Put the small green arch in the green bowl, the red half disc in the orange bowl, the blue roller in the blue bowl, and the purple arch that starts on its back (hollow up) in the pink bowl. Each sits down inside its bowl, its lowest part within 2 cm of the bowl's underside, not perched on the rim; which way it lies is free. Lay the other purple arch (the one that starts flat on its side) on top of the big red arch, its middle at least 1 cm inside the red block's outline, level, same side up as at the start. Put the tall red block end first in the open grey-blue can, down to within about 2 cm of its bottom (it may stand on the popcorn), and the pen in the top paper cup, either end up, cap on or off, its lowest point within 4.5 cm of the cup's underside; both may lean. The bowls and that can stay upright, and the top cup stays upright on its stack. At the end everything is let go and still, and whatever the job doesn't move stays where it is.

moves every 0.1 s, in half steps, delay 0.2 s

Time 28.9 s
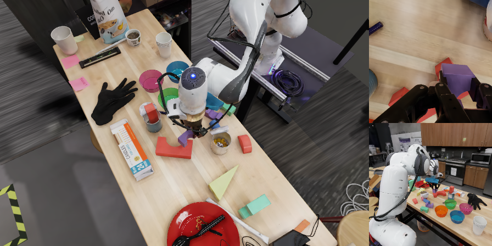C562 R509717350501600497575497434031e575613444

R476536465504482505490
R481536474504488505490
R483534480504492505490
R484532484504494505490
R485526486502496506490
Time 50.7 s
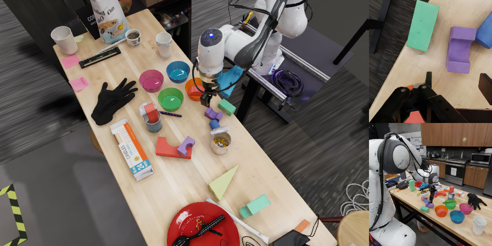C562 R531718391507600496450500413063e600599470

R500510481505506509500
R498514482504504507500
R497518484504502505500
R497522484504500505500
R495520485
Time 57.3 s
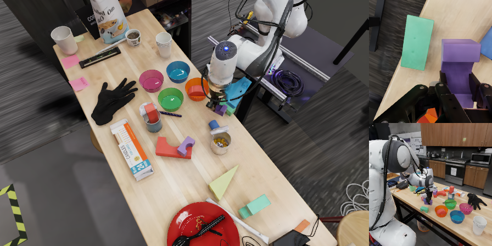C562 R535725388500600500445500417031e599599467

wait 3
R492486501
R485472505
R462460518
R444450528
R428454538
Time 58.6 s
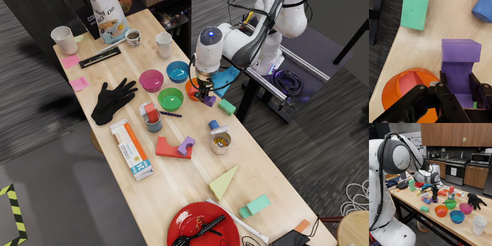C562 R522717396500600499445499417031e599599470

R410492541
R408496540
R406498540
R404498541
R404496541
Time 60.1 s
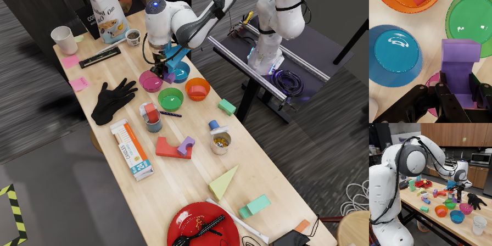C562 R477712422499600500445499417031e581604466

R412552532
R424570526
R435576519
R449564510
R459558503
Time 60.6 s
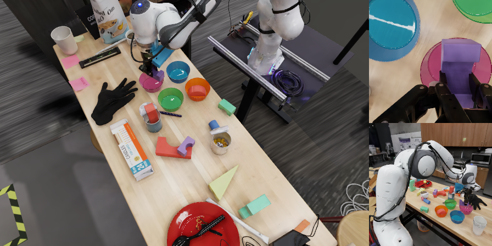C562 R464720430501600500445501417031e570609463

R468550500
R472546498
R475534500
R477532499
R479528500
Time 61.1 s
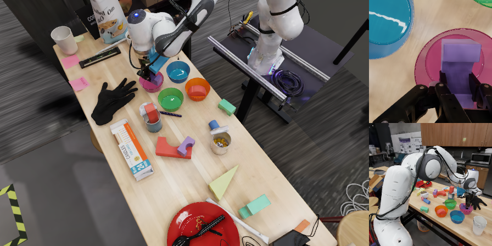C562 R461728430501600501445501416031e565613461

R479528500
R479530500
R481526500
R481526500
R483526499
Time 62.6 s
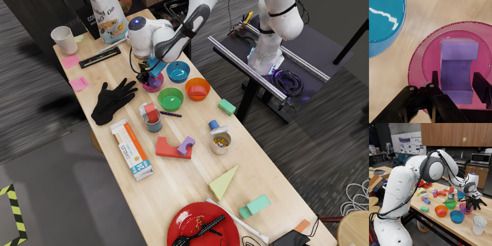C562 R459736431500600501445501416049e561615460

R497498497
hold
hold
hold
hold
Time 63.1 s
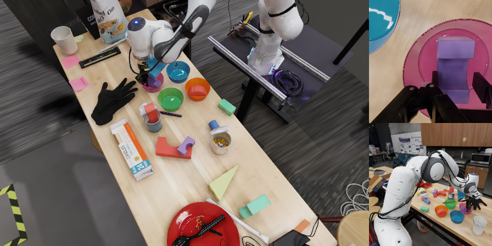C562 R458736430500600500446500416049e560616460

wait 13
R503482501
R503464501
R506436498
R509412495
R530410482499504498500
R551418469499506498500
R570442455499510496500
R584462446499516496500
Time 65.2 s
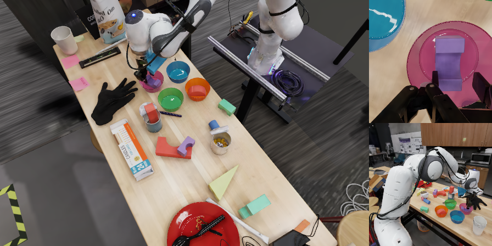C562 R460725428501600499446500416049e564613461

R591480444496520495515
R596488446496522495515
R597492448496524495512
R595492449494524495500
R594490447494524495500
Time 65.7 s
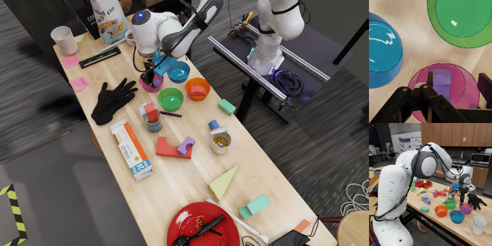C562 R472721417505600498440501420064e571609461

R594490447492524496500
R592490446492526496500
R590492446491526497500
R588494447491526499500
R588494447491526499500
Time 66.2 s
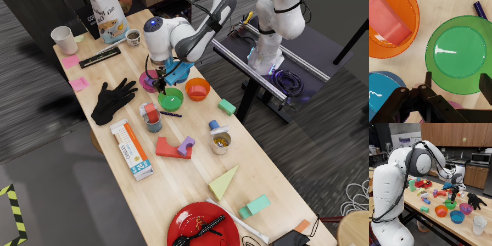C562 R486721407509599494432502426064e577606461

R588494447492526501500
R588494447492526501500
R586494448491526499500
R587494449491526499500
R585494450491526499500
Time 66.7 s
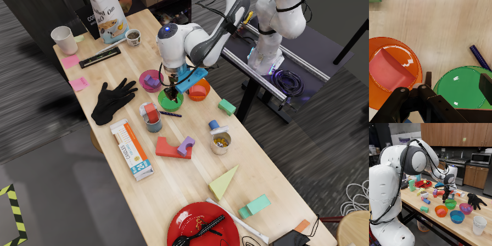C562 R500721396512599489424502435064e582604462

R585494450492526501500
R585494450492526501500
R585494450491526499500
R583494451491526499500
R577494457492524501500
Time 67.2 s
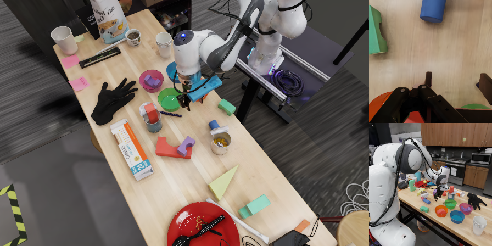C562 R516722384514598483417502444064e588602463

R559494469494520502500
R551494475496516501500
R544492480496514501500
R538492482496514501500
R535494485497512503500
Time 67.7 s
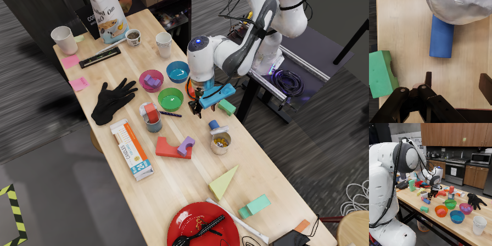C562 R526722377514597480414502450064e591601463

R532494488497512503500
R529494491497512503500
R527494492497510503500
R525494492497510503500
R525494492497510503500
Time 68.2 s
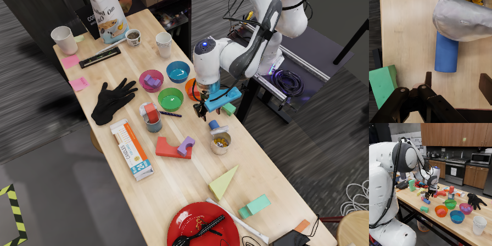C562 R531722373514597479412502452064e593601463

R521494493497510503500
R516492497497510503500
R513492500497508503500
R509492503497508503500
R509494503497508503500
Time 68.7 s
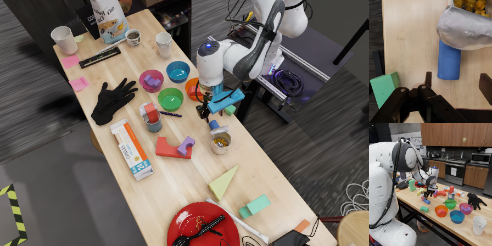C562 R533722371514597479412502452064e593601463

R509494503497508503500
R510494505499508503500
R508494504
R503496503
hold
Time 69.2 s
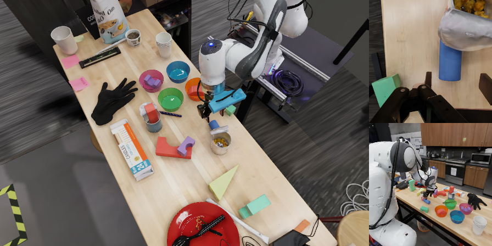C562 R534721371512597477411500455064e595601464

hold
R496502499
R496504499
R497502499
R497502499
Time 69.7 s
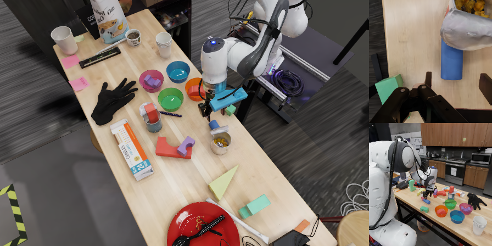C562 R535721372511597477410500456064e595600464

R499502498
R499502498
R499502498
R497502499
R497502499
R496516493
R496530489500496500500
R496548482
R497562478
R499566477
R501564477
R501554477
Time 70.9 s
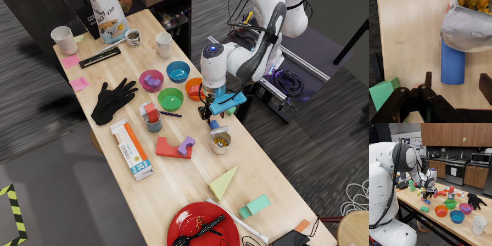C562 R535727371511597478410500456064e593601461

R502544479
R502530479496496499500
R500522481496496499500
R498512482496496499500
R499506484496496499500
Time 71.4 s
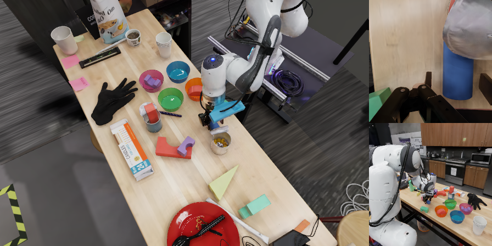C562 R536736369511597479410501456064e589604456

R497500484496494499460
R498500486496494499460
R498500486496496499460
R500500487497496499460
R499500490497496499460
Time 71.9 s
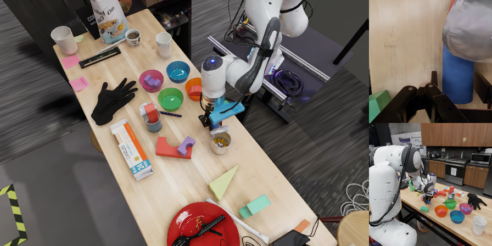C562 R536737369511597478410500456046e588604455

R498500492497498499468
R492488502500498500469
R485474513500500500469
R479452526
R476434537
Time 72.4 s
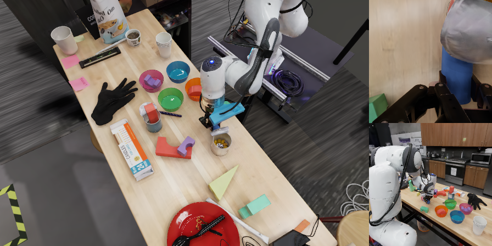C562 R535737367512597477411500454031e587604455

R478426543
R481424546
R492442540
R500462534
R507480529
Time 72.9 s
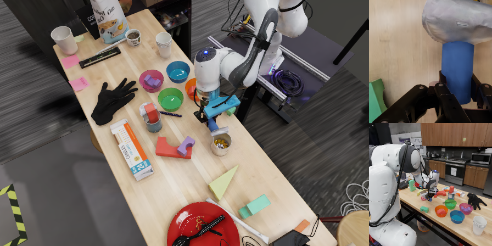C562 R530728369512596475411499455031e589603458

R508488527506498500490
R508492527506498500490
R507490523
R505492517
R506494511
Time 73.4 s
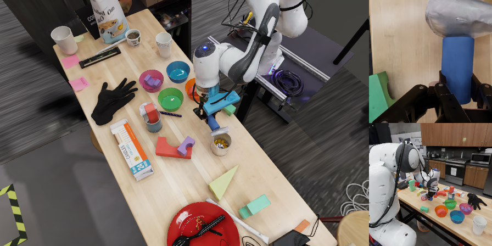C562 R530726371512596476411500454031e591602461

R506498506
R504500501
hold
R501502496
R501502496
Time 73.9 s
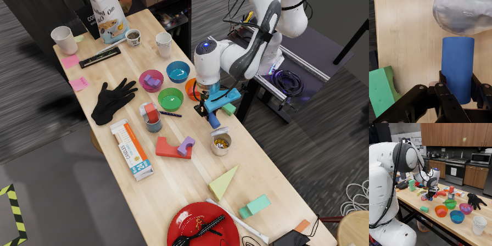C562 R530724374512597477411500454031e592601462

R499502496
R499502496
R497502497
R497502497
R497502497
R497502497
R490492509
R484482522
R472474544
R466468563
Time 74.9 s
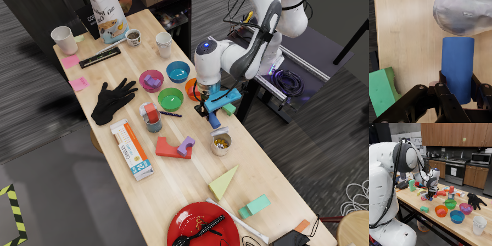C562 R530724374512597477411500455031e593601463

R462466579
R463470589
R464474593500494500490
R466478592498494501490
R468480592497494499490
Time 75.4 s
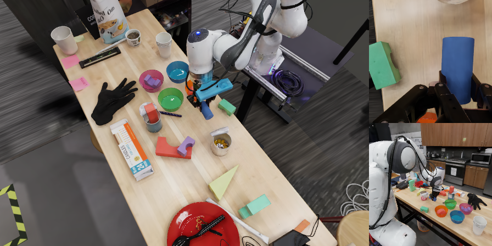C562 R522720384511597477410500457031e594600467

R468480592497492499490
R468482590499492498490
R468482590498492501490
R469482587498494501490
R469482587498494501490
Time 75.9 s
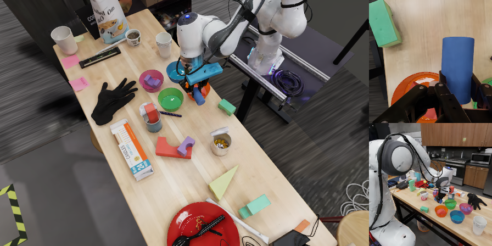C562 R514718400511597477410501457031e596599472

R469482587498494501490
R466482586498492501490
R466482586497492499490
R464482585497492499490
R461484584497492499490
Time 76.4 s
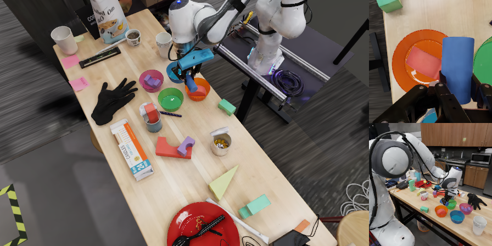C562 R506716416511597477410500457031e596599475

R459486582498492501490
R458496580500492500490
R456506579500492500490
R457524575499492498490
R455540571499492498490
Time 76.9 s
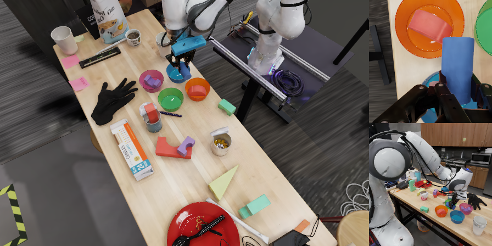C562 R499714432510597477410500457031e596599478

R459560557499494498490
R465570541499494498490
R469560522497494499490
R473556508496494501490
R475550502494494502490
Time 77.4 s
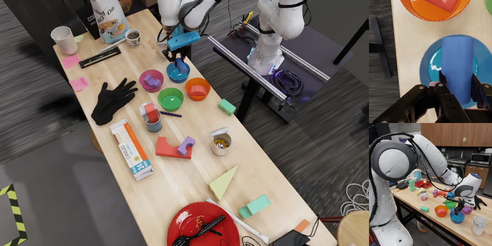C562 R495722445512597479410502457031e590600477

R477544499494496502490
R479534498494496502490
R479530500495496504490
R480526498495496504490
R482524497495496504490
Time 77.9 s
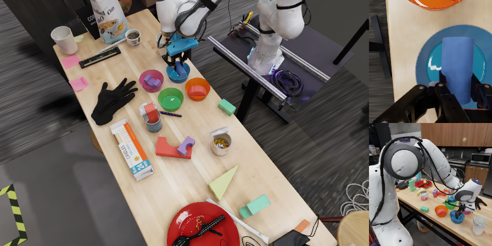C562 R494730446513597479410502456031e584602474

R485526499495496504490
R485522499495496504490
R487522498494496502490
R486524496494498502490
R486520496495498504490
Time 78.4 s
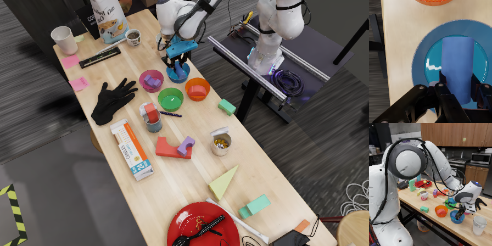C562 R493733446513597479410502456031e582602473

R486516496495496504490
R487512498497496503490
R488508495495496504519
R488506495495496504519
R488506495495496504519
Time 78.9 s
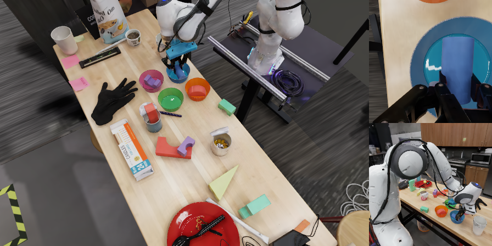C562 R493735446513597479410502456031e581603472

R491506497496498501512
R493506498
R494504500
R494500500
R496498499
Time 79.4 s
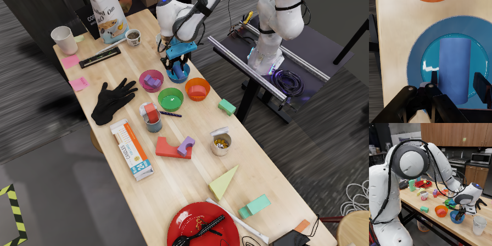C562 R492736446512597477411500455051e580603472

hold
hold
hold
hold
hold
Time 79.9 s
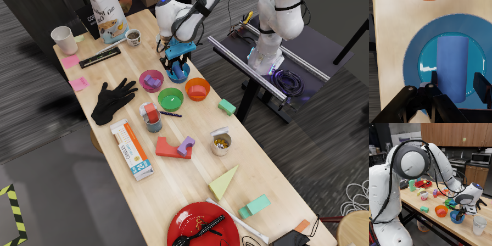C562 R492736445512597477411500455051e580603472

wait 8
R502480499
R502462499
R508436493
R517416488503500501500
R538418475505496503500
R559430460508494504500
R575452447510490505500
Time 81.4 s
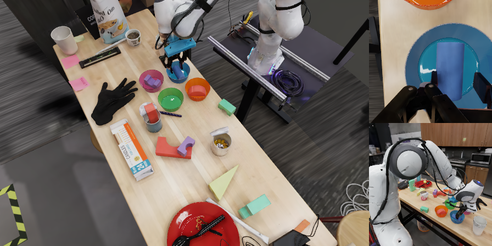C562 R492729444513596476411501454051e583602473

R588470441513488507500
R593484441513488508512
R591490444511488509511
R588492447512488511509
R584494448511488513500
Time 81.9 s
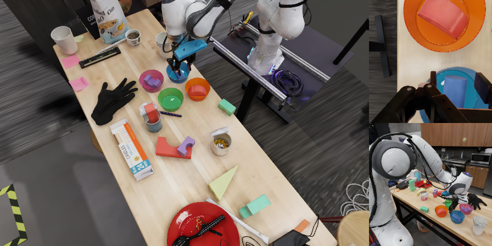C562 R503722433514597482415502447058e593599476

R582494447511490513500
R579494446509490516500
R579494446509488516500
R577494446509488516500
R577494446509488516500
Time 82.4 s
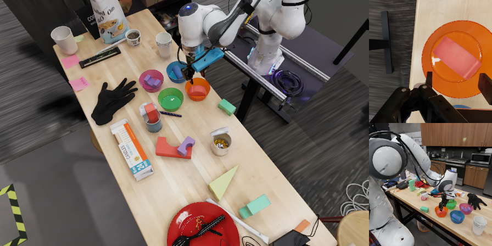C562 R518721420512599489420503440062e602598477

R575496447509488516500
R574496447509488516500
R573496445507488515500
R571496446507488515500
R566496450505488515500
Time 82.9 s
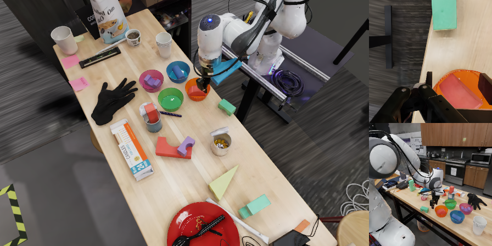C562 R532720408508600495426503433062e608598478

R548498466504492513500
R540498473502494514500
R533498477502496512500
R529498480501498510500
R526498481501498510500
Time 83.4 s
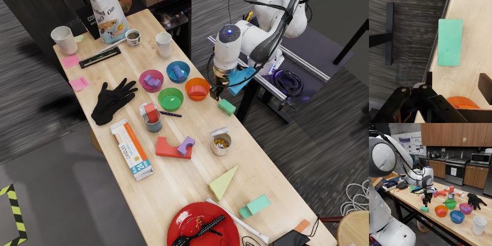C562 R544720399505600500430503428062e611598477

R520496485501498510500
R517496488499498511500
R515496489499500509500
R513496488499500509500
R513496488499500509500
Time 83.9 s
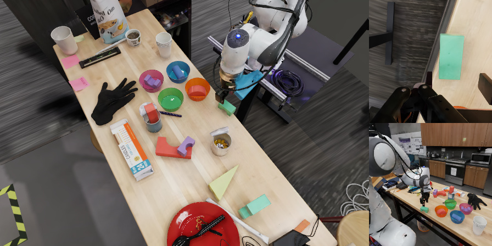C562 R548720396504600501431503427062e611598477

R513496488499500509500
R508496491499500509500
R505496494499500509500
R499496496498500507500
R499496498498500507500
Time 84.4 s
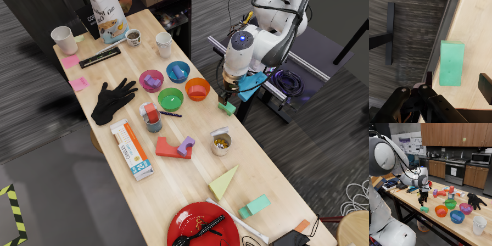C562 R551720394504600501431503427062e612598477

R497496499498500507500
R497496499498500507500
R499496498498500507500
hold
R501500504
R500500506
R499502504
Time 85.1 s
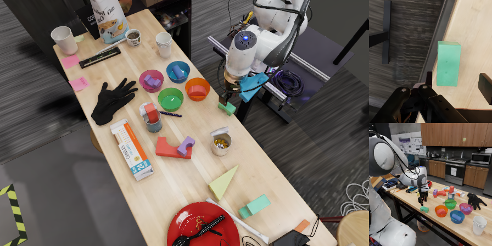C562 R551719393500600500432501427062e613598478

hold
hold
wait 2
R499514498
R499528496
R499548496
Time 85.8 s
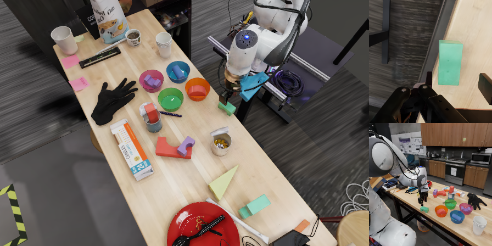C562 R551720394500600500431500427062e613598478

R498564494
R498572494
R499572492
R499562492
R499554492
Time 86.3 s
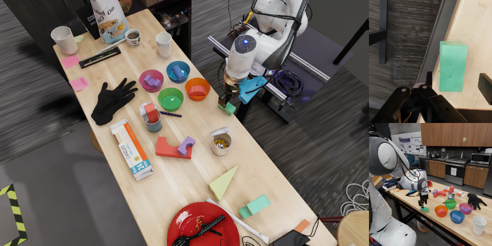C562 R550727394499600499432499427062e610598476

R499542492
R499534492
R498524492
R498516494
R498512494502500499460
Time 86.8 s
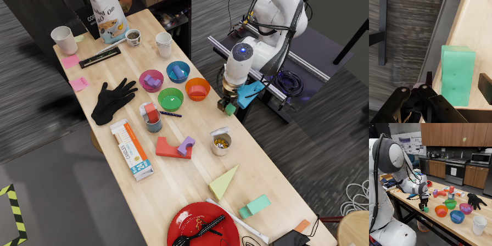C562 R550734394500600500432500427062e605598471

R498510494502500499460
R498510494502500499460
R500510494501502497460
R498508494499502498461
R496506495499500498470
